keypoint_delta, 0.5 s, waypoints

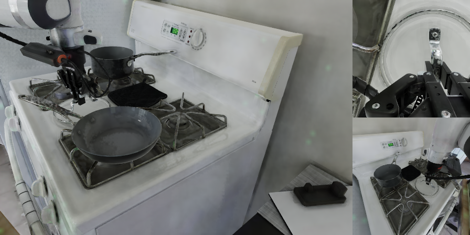R -281 358 654, 0 100 -2, -84 1 54, 16. Camera 412, 2 53 85, 100 -5 0

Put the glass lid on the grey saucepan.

R511350538485500512511500496
